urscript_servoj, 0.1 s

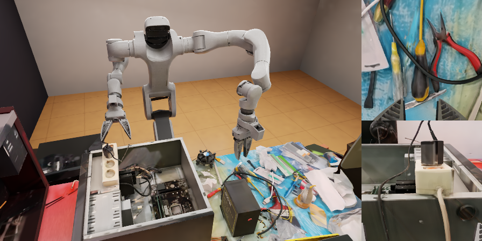R joints -144 4 9 -167 5 -23 6, 216 -263 184, 94 -1 -35, -1 -100 0, 119. L joints -45 56 131 -89 -170 42 59, 376 314 112, 6 2 -100, 29 -96 0, 36. Base. Camera 1148 -144 896, -81 17 -56, 20 98 0
servoj([-2.5129, 0.0678, 0.1586, -2.9103, 0.0947, -0.4024, 0.1038]) # right
rq_move(3) # right
servoj([-0.7826, 0.9852, 2.2864, -1.5541, -2.9704, 0.7412, 1.0372]) # left
rq_move(179) # left
set_base([0.000, 0.000, 0.0000])

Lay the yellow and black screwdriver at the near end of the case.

servoj([-0.7749, 0.9818, 2.2886, -1.5523, -2.9609, 0.7322, 1.0220]) # left
rq_move(176) # left
set_base([0.000, 0.000, -0.0001])
